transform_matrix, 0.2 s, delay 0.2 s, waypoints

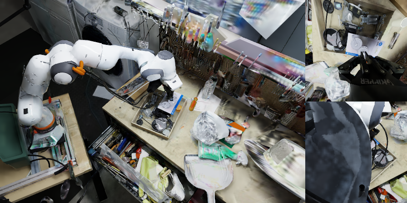R 714 -174 123, 13 -9 -99, 62 79 1, 11. Camera 305 -857 1227, 22 53 -82, 92 -39 0
matrix: -0.778 0.615 0.127 0.714 0.609 0.788 -0.089 -0.174 -0.155 0.008 -0.988 0.123; gripper: 0.011

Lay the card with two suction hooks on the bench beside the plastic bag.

matrix: -0.786 0.609 0.106 0.683 0.604 0.793 -0.080 -0.239 -0.133 0.001 -0.991 0.128; gripper: 0.000
